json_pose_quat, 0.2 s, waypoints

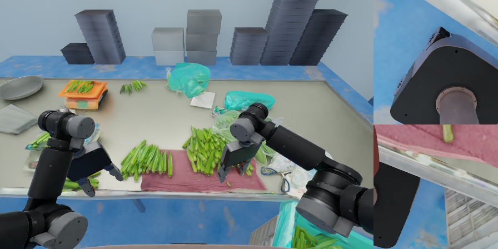R 443 -205 114, 0 1 -100, 34 -94 -1, 89. L 384 376 136, -1 0 -100, 53 -85 -1, 106. Base. Head 0 47. Camera 77 2 864, 69 1 -73, 1 -100 -1
{"right": {"position": [0.443, -0.205, 0.114], "rotation": [0.005, -0.985, -0.171, 0.000], "gripper": 0.089}, "left": {"position": [0.384, 0.376, 0.136], "rotation": [0.003, -0.961, -0.278, 0.002], "gripper": 0.106}, "base": [0.000, 0.000, 0.000], "head": [0.000, 0.813]}

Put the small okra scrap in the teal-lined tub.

{"right": {"position": [0.444, -0.205, 0.114], "gripper": 0.092}, "base": [0.009, -0.001, 0.002]}
